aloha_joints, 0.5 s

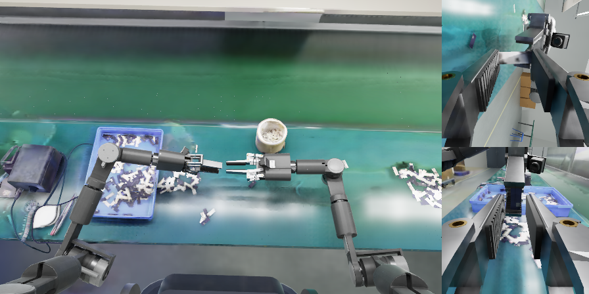R joints -72 81 82 -70 96 85 -96, 486 -25 136, 0 100 -8, 100 1 5, 20. L joints -107 -89 111 -93 -76 75 -25, 484 23 135, 0 -97 -25, 0 -25 97, 31. Camera 20 2 1193, 45 1 -89, 3 -100 1
[-1.874, -1.551, 1.929, -1.626, -1.327, 1.311, -0.432, 0.42, -1.258, 1.416, 1.430, -1.222, 1.684, 1.490, -1.668, 0.27]

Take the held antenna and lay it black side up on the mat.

[-1.860, -1.569, 1.893, -1.586, -1.389, 1.309, -0.356, 0.00, -1.270, 1.457, 1.461, -1.160, 1.715, 1.513, -1.693, 0.29]
